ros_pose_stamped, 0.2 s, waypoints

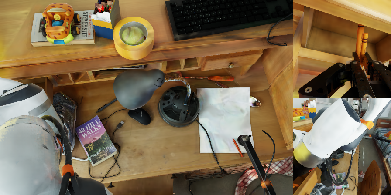R 613 357 255, 62 24 -75, -43 90 -7, 15. Camera 244 -69 1115, 36 -1 -93, -4 -100 0
pose: {position: {x: 0.6129, y: 0.3571, z: 0.2551}, orientation: {x: -0.220, y: 0.909, z: 0.048, w: 0.351}}
gripper: {position: 0.0146}

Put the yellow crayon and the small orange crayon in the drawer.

pose: {position: {x: 0.6120, y: 0.3673, z: 0.2361}, orientation: {x: -0.223, y: 0.915, z: 0.067, w: 0.329}}
gripper: {position: 0.0004}
